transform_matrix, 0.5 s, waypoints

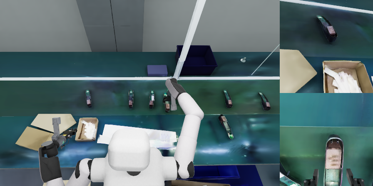R 562 -282 81, 3 -2 -100, 0 100 -2, 54. L 319 448 115, 70 -16 -69, -4 -98 20, 26. Camera -120 -10 1258, 55 -2 -83, -2 -100 2
right matrix: -1.000 -0.003 0.026 0.562 -0.004 1.000 -0.017 -0.282 -0.026 -0.017 -1.000 0.081; gripper: 0.054
left matrix: 0.712 -0.036 0.701 0.319 0.112 -0.980 -0.164 0.448 0.693 0.195 -0.694 0.115; gripper: 0.026

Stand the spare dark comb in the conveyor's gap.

right matrix: -1.000 -0.001 0.029 0.552 -0.002 1.000 -0.006 -0.279 -0.029 -0.006 -1.000 0.099
left matrix: 0.712 -0.036 0.701 0.319 0.111 -0.980 -0.163 0.448 0.693 0.194 -0.694 0.115
